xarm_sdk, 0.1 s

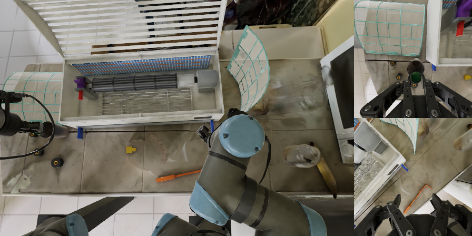R 337 -310 194, 0 0 -100, -68 -74 0, 87. L 405 332 152, 0 1 -100, 4 -100 -1, 30. Camera 295 -217 852, 21 4 -98, 0 -100 -5
right.set_servo_cartesian([337.2, -310.1, 193.7, 180.0, -0.1, -42.5])
right.set_gripper_position(845)
left.set_servo_cartesian([404.7, 332.3, 152.3, -179.7, 0.0, 2.5])
left.set_gripper_position(293)

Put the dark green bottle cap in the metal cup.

right.set_servo_cartesian([337.3, -310.2, 193.8, 180.0, -0.1, -42.4])
right.set_gripper_position(850)
left.set_servo_cartesian([415.5, 332.5, 124.6, -179.6, 0.0, 2.5])
left.set_gripper_position(5)
